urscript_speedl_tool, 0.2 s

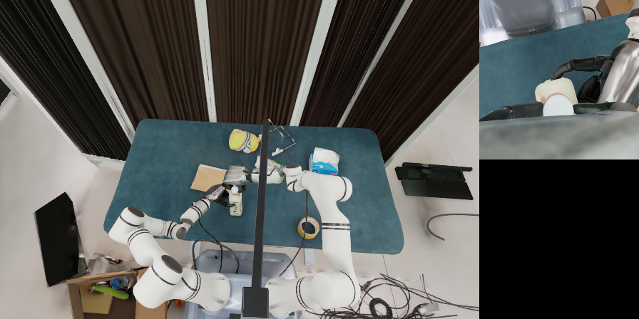R -21 1047 528, -10 95 -28, -96 -2 29, 27, tips -17 92 125, -29 116 144, -30 75 86, -44 81 72, -61 76 63. L -22 1136 526, 93 34 -12, 13 0 99, 53, tips 8 87 133, 24 130 153, 27 75 91, 37 80 75, 56 79 69. Camera 1271, 0 84 55, 100 0 0

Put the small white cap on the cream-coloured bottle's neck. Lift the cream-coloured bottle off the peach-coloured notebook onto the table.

speedl(in_tool([-0.007, 0.010, -0.001, -0.21, -0.09, 0.62]), a=5) # right
rq_move(214) # right
set_thumb([0.000, 0.000, 0.000]) # right
set_index([0.000, 0.000, 0.000]) # right
set_middle([0.000, 0.000, 0.000]) # right
set_ring([0.000, 0.000, 0.000]) # right
set_little([0.000, 0.000, 0.000]) # right
speedl(in_tool([-0.002, 0.000, 0.003, 0.00, 0.00, 0.00]), a=5) # left
rq_move(238) # left
set_thumb([0.000, 0.000, 0.000]) # left
set_index([0.000, 0.000, 0.000]) # left
set_middle([0.000, 0.000, 0.000]) # left
set_ring([0.000, 0.000, 0.000]) # left
set_little([0.000, 0.000, 0.000]) # left
